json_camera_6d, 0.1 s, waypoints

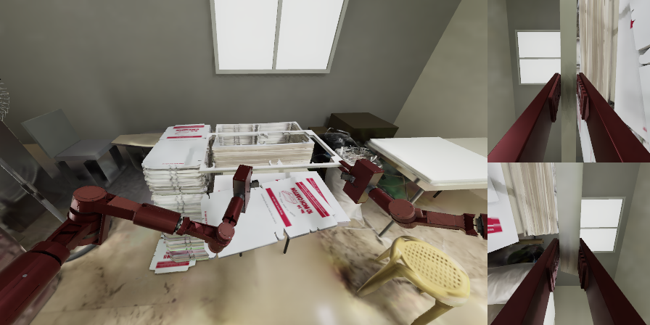R 441 11 749, -19 -56 81, 1 -82 -57, 17. L 26 36 708, 26 -54 80, -1 83 56, 17. Base. Head 0 34. Camera 698, 0 -82 -58
{"right": {"position": [0.441, 0.011, 0.749], "rotation": [-0.982, 0.103, -0.160, 0.006, -0.824, -0.566], "gripper": 0.017}, "left": {"position": [0.026, 0.036, 0.708], "rotation": [0.965, 0.153, -0.213, -0.006, 0.826, 0.564], "gripper": 0.017}, "base": [0.000, 0.000, 0.000], "head": [0.000, 0.591]}

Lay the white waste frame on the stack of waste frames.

{"right": {"position": [0.441, 0.011, 0.749], "rotation": [-0.982, 0.102, -0.160, 0.007, -0.824, -0.566], "gripper": 0.003}, "left": {"position": [0.026, 0.036, 0.708], "rotation": [0.965, 0.153, -0.211, -0.008, 0.827, 0.563], "gripper": 0.002}, "base": [0.015, -0.012, -0.015], "head": [0.000, 0.591]}
